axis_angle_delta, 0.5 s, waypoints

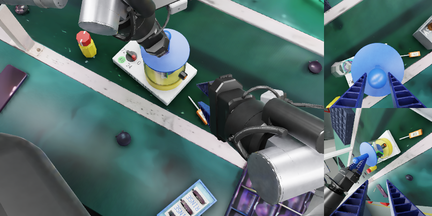R 399 48 278, 21 66 -72, -39 -62 -68, 39. L 450 231 192, 44 -10 -89, -22 -97 0, 46. Camera 188 -68 869, 21 24 -95, 75 -66 0

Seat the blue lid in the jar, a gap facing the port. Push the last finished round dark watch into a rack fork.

right position: -2.7 2.4 -7.3; rotation: -0.15 -0.88 0.46 33.7; gripper: 4.6
left position: -9.4 -0.5 -1.3; rotation: 0.11 0.48 0.87 24.2; gripper: 5.3
